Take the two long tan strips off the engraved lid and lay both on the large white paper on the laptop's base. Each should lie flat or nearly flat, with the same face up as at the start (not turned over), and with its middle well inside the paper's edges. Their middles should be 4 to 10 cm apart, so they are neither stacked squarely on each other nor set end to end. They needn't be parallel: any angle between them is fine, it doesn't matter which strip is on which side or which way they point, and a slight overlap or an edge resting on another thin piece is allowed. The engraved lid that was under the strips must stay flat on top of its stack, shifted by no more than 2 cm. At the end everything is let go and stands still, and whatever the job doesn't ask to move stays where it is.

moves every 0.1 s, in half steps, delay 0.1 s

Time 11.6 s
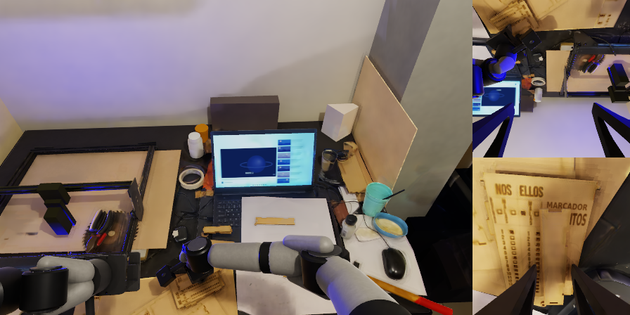C545 R469729351501600500450500587038e539641314 L436653321497584555400500495089e399645233

hold
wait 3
R500500500500500500461
R500500500500500500461
R500488500500500500476
R500474500500500500476
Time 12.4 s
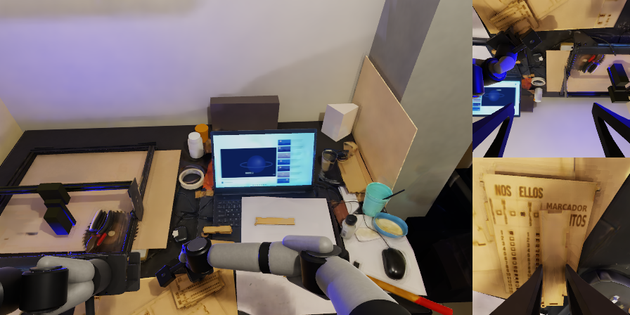C545 R468729351501600500450500587025e540640314 L436653321497584555400500495089e399645233

R508452502498500501476
R522438510
R542448520
R549460524
R536482514
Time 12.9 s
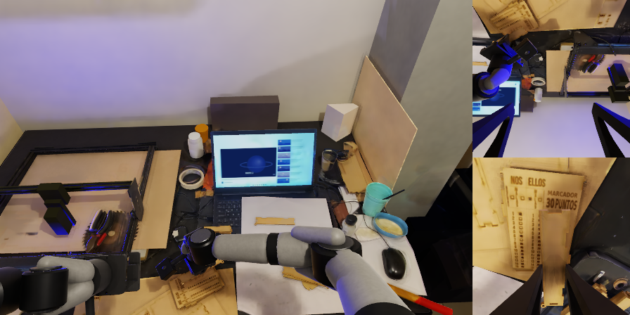C545 R471719353500600501449499586025e544635315 L436653321497584555400500495089e399645233

R515492503
R501496495
R499496494
R499496494
R499496494
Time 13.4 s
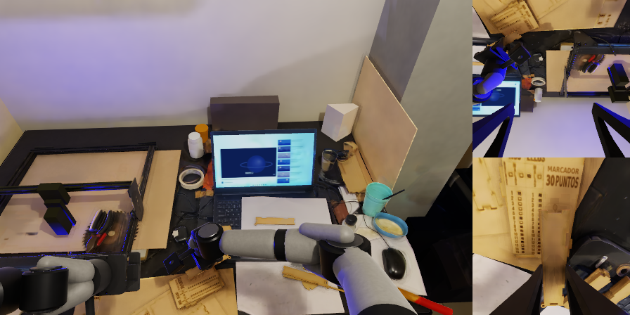C545 R475718354501600501450499586025e547633315 L436653321497584555400500495089e399645233

R498496497
hold
hold
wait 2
R528492516500506500490
R557486529500510500490
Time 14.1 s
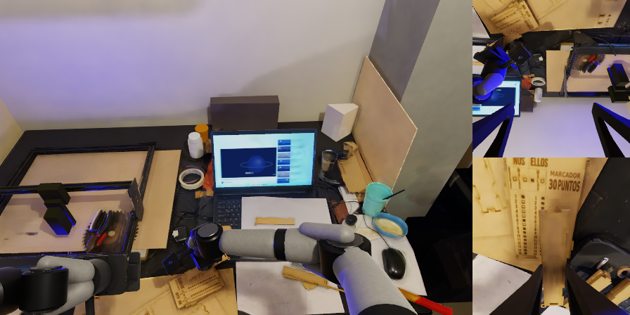C545 R475717354499600499450500587025e549632315 L436653321497584555400500495089e399645233

R601484554502520499490
R625486563501526497490
R636492569501532497490
R634498570502536499490
R631508565502538499490
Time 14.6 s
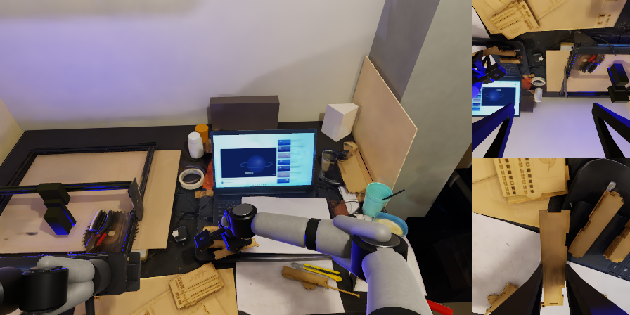C545 R501712368500600500470500595025e561629313 L436653321497584555400500495089e399645233

R634514565502538499490
R613526550499536498490
R591534540499534498490
R558540524500528500490
R536544514500522500490
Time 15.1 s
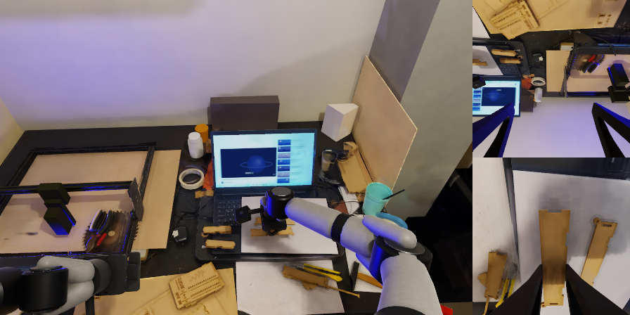C545 R525715380501600501497499600025e568629311 L436653321497584555400500495089e399645233

R518540503500512500490
R507536500
R504526502
R502522503
R503514505
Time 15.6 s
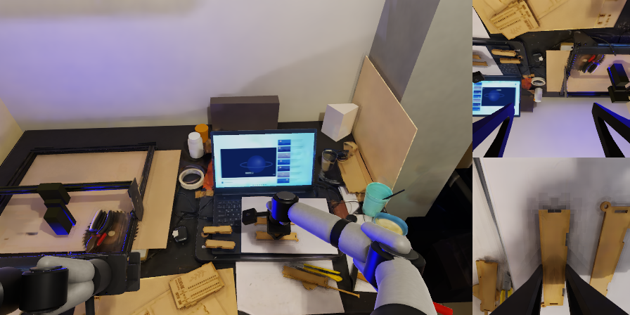C545 R528723381500600499505501600025e567634311 L436653321497584555400500495089e399645233

R502508503
R505504504
R505502504
R505504504
R505504504
R504504502
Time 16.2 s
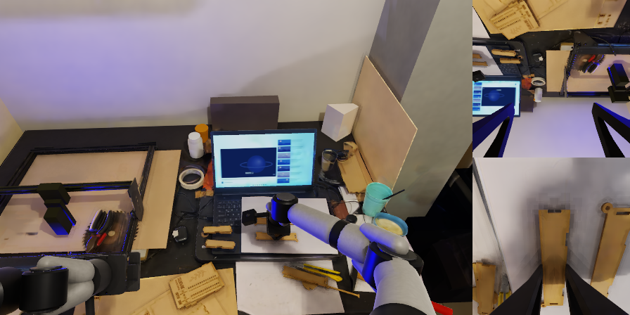C545 R528724381500600500504500600025e566635311 L436653321497584555400500495089e399645233

hold
hold
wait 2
R500500500500500500516
R500500500500500500516
R500478500500502500514
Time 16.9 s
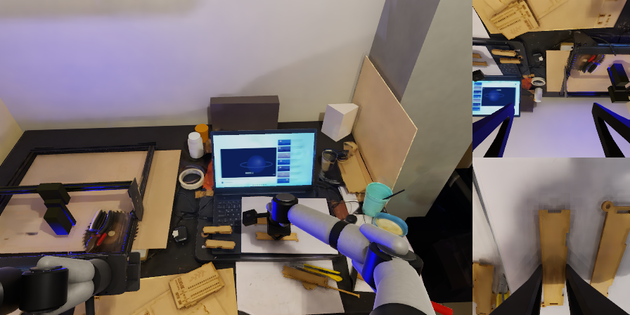C545 R529724381500600500504500600036e567634311 L436653321497584555400500495089e399645233

R500458500
R499428491
R505404485
R508410482
R509426476
